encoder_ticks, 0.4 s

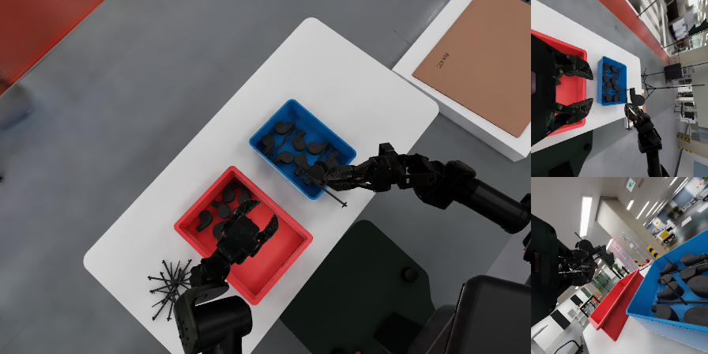R joints 21 -27 -4 -117 -166 23 -31, 422 -131 227, 68 72 -9, -55 43 -72, 3. L joints -57 46 -52 -105 30 38 -57, 487 35 244, 7 -77 -64, -100 -3 -7, 48. Camera 401 112 1098, 16 -16 -97, -75 -66 -2
2282,1736,1998,716,160,2313,1691,3,1398,2573,1456,856,2393,2479,1401,48

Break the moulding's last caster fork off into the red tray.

2282,1736,1998,716,160,2313,1691,0,1476,2515,1514,855,2449,2301,1421,47
